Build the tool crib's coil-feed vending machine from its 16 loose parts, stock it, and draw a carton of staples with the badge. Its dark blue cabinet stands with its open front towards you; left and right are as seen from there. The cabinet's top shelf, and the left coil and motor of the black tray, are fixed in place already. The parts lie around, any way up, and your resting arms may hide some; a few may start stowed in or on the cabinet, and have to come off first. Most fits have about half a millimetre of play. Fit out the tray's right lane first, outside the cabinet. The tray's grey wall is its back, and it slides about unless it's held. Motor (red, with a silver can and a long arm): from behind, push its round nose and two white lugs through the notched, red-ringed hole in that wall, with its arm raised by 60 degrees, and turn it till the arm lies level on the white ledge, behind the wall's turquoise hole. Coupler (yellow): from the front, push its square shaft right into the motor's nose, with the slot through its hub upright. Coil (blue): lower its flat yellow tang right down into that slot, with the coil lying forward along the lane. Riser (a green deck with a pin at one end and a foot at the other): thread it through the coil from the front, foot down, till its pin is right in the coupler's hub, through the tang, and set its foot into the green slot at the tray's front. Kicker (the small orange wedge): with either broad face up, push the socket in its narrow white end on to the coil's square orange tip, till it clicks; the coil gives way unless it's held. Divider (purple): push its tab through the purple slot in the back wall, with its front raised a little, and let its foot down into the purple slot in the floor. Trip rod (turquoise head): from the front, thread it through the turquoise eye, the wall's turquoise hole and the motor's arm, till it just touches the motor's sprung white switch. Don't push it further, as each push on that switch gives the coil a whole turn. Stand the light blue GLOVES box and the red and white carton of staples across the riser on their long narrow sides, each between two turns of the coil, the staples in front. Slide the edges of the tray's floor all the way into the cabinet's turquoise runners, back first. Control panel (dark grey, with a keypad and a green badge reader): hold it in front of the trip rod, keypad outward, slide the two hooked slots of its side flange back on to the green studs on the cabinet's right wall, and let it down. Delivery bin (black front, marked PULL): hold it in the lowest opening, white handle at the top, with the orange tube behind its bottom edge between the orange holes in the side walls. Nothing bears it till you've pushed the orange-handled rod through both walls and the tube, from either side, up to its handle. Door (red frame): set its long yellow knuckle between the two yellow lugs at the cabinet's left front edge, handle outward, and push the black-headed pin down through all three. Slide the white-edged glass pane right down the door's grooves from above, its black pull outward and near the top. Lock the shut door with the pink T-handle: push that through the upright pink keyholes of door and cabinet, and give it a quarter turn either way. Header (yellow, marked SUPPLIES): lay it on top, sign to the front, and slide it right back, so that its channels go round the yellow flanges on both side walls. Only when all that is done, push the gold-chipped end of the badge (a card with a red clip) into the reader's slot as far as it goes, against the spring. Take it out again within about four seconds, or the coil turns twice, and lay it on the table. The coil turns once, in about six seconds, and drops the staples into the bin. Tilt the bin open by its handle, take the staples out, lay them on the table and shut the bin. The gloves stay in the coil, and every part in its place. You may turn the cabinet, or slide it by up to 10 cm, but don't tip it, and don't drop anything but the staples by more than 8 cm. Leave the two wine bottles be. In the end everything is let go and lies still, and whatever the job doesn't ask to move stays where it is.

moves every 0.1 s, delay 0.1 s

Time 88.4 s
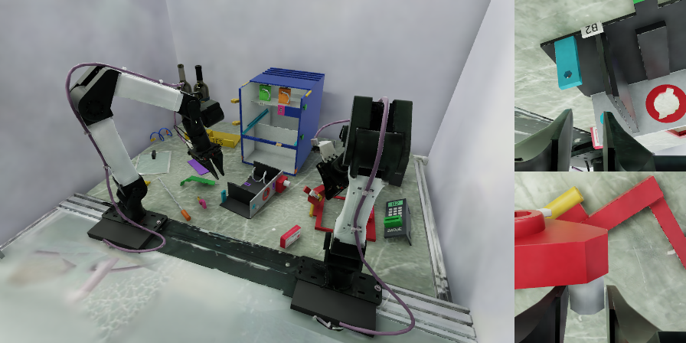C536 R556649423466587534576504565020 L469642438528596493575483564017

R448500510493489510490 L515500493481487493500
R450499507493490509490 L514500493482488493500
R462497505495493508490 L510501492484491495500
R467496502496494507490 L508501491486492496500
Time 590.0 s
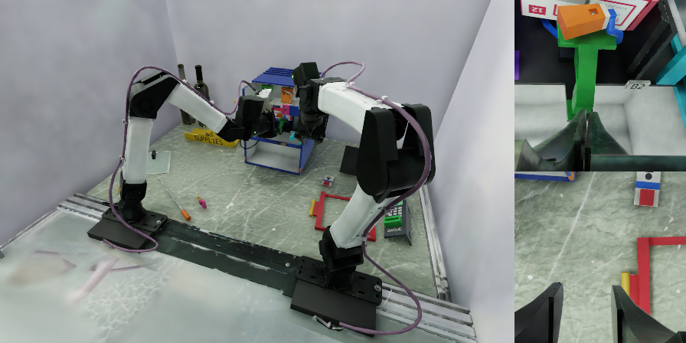C536 R541609437521568570595504468027 L521621483555519582583474450000

L497502500
L498500501
hold
hold
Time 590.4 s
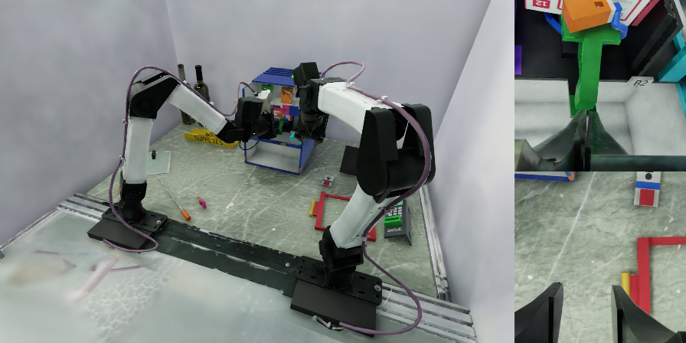C536 R541609437521568570595504468027 L520622483555518582583473451000

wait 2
L501499502
L501499505
L503499507
L504499509
L505499511
L506499514
L507498515
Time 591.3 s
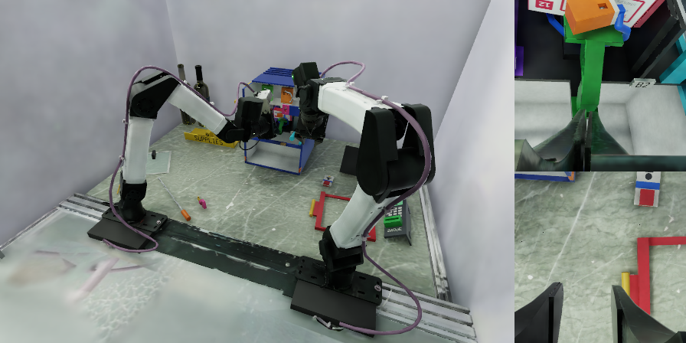C536 R541609437521568570595504468027 L520622484554518582583473451000

L507498514
L507498514
L507499515
L507499514
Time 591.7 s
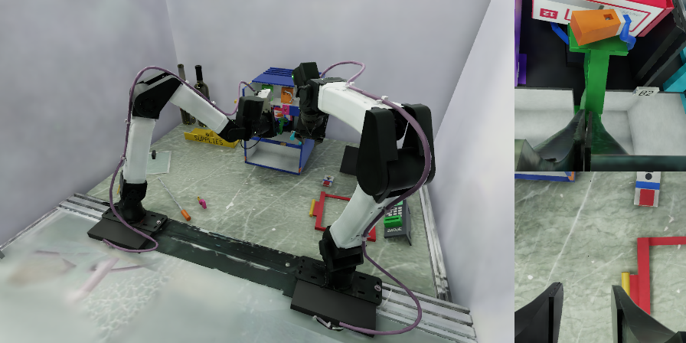C536 R541609437521568570595504468027 L521621486554518583583473452000

L505500511
L504501508
L504501508
L504501508
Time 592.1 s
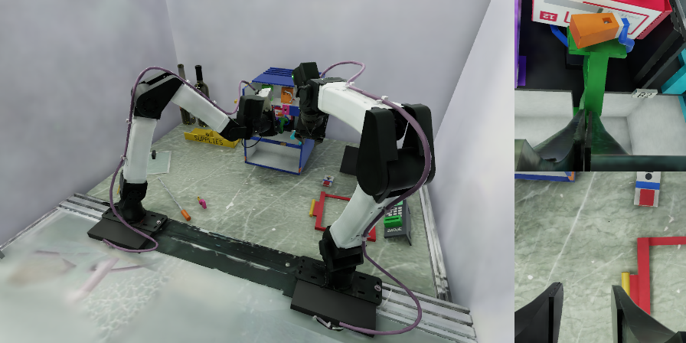C536 R541609437521568570595504468027 L521621487554517583583472452000

L504501507
L503502506
L501503504
L500503502
